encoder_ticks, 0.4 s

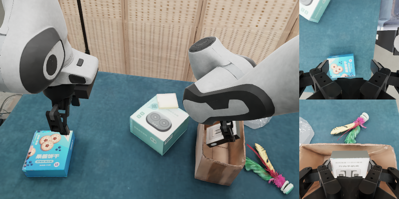R joints 12 0 5 -136 -28 121 85, 450 -199 181, -5 -44 -90, -99 10 1, 66. L joints 0 -42 0 -153 1 113 44, 334 254 316, 3 1 -100, -100 -1 -3, 85. Camera -39 31 803, 69 5 -73, 10 -99 3
2189,2051,2100,505,1727,3425,3018,66,2050,1571,2051,308,2057,3331,2553,85

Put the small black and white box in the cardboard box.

2172,2123,2086,479,1704,3546,3047,26,2050,1571,2051,308,2057,3331,2553,85
